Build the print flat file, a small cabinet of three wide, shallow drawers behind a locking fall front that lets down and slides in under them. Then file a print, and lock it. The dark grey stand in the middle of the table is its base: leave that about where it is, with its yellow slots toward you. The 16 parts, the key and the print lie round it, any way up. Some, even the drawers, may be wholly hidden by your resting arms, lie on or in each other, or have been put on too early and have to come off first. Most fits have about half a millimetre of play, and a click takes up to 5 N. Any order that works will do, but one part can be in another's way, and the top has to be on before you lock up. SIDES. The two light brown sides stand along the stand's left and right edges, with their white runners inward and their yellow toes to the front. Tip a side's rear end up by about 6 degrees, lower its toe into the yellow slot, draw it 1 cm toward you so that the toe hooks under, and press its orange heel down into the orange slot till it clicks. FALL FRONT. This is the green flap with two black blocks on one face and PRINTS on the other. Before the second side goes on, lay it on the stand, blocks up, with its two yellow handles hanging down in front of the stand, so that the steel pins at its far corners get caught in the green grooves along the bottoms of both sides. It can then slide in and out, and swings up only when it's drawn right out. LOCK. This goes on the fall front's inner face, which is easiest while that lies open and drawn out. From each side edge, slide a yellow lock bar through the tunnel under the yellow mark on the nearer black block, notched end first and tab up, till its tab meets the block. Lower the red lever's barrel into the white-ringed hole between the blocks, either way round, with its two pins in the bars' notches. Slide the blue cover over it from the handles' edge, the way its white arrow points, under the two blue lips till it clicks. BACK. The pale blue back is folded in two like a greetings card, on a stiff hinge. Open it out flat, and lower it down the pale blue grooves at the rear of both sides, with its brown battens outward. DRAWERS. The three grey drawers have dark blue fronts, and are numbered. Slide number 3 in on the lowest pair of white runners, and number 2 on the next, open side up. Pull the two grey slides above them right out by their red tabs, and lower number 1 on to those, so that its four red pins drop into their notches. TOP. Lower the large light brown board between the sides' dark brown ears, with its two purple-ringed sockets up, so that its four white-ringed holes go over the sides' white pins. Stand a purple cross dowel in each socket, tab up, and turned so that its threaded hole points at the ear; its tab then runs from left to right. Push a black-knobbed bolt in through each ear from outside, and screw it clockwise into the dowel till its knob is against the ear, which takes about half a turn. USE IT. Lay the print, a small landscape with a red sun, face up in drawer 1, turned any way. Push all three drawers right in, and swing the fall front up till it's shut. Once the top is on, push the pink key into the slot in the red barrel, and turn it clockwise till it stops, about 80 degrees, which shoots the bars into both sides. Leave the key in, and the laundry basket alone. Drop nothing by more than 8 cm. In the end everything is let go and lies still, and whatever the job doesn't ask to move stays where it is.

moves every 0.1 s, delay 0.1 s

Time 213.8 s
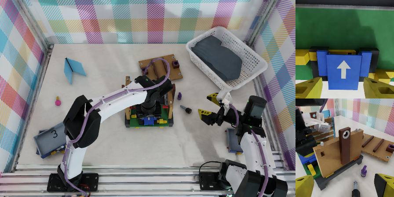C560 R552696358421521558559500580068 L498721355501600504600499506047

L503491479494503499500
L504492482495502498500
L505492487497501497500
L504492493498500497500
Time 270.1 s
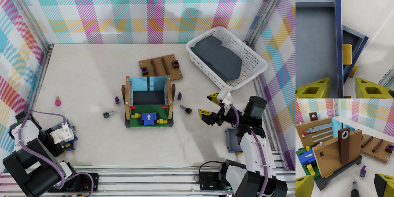C560 R552695358422521559560500580068 L403733324515599506554497416027

L501500502
L501500502
hold
hold
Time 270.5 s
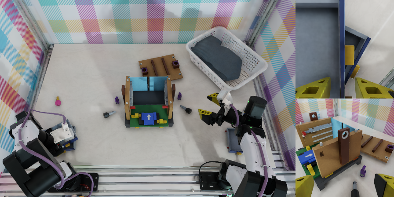C560 R552695358422521559560500580068 L403734325515599506555497416027

hold
hold
L501500500500500499472
L501499500500500499472
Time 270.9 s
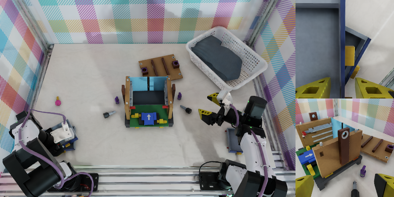C560 R552695358422521559560500580068 L403734325515599506555497417010

L501499501500500499490
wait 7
L501491501
L501482501
L502470501
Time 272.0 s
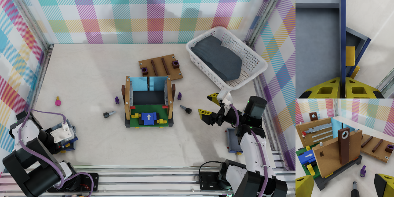C560 R552695358422521559560500580068 L403733325515599506555497417005

L504460501
L514447499501502499496
L525439495500504499496
L534431492499504498496
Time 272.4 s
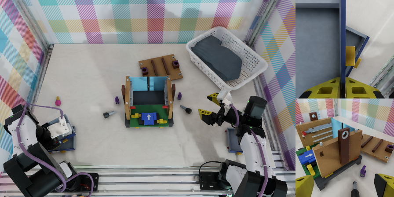C560 R552695358422521559560500580068 L404720328513599508552500415005

L539428488497504497496
L543429486507503499496
L546431485517502502496
L556440484519503498496
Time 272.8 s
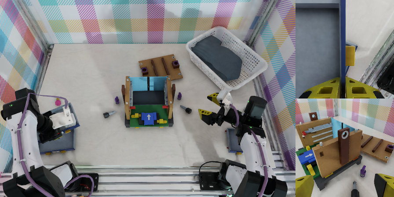C560 R552695358422521559560500580068 L416699329511598517544511411005

L562447487516504493496
L567466490502504490496
L568479493491502490496
L567488496485500497496
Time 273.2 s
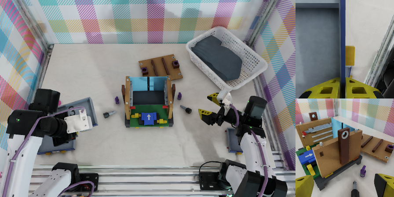C560 R552695358422521559560500580068 L440686324524595522525516405005

L564492501484497503496
L564494504489497507496
L564494505493498508496
L563500506500500505496
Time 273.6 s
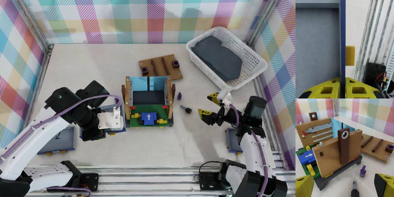C560 R552695358422521559560500580068 L465687322517598498516496401005

L564506508504502501496
L560521509506503498496
L561530514508503496496
L557538516509503494496
